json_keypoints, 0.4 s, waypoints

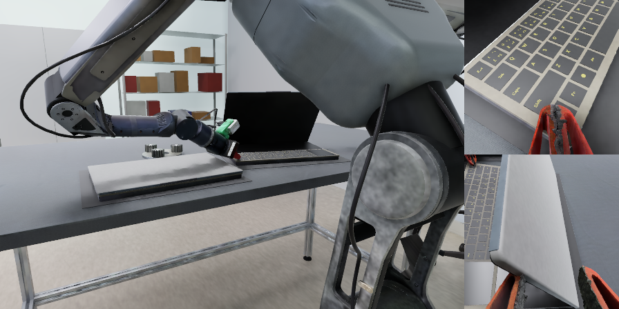R 325 -400 196, 37 78 -51, 93 -33 18, 35. L 291 -16 27, 22 -83 -52, -97 -25 -1, 0. Camera -509 451 254, 85 -48 -23, -49 -87 0
{"right": {"points": [280.1, -493.5, 256.7, 299.5, -391.2, 191.0, 350.2, -409.3, 200.6]}, "left": {"points": [265.2, 83.7, 89.7, 281.4, -18.0, 27.4, 300.8, -13.1, 27.5]}}

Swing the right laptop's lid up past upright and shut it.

{"right": {"points": [307.5, -500.7, 264.1, 333.7, -400.9, 198.7, 375.9, -416.4, 208.1]}, "left": {"points": [264.6, 89.3, 79.5, 281.6, -9.7, 13.1, 300.9, -4.4, 13.1]}}
